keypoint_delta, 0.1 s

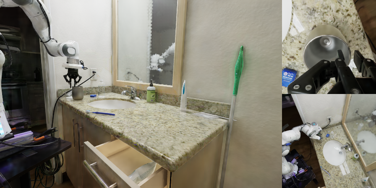R -545 130 1116, -7 100 -1, -96 -7 -27, 26. Camera 240, 0 16 99, 100 -2 0

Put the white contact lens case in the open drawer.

R497467501507500502497500503
